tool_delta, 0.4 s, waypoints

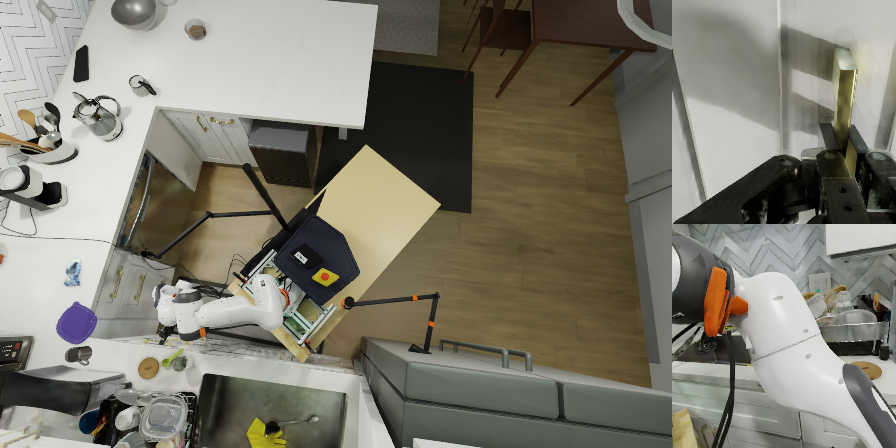R -937 1928 -102, -33 17 -93, -3 -98 -17, 9. Camera 1781, 0 96 28, 100 0 0

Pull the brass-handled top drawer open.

R488489442500490500491
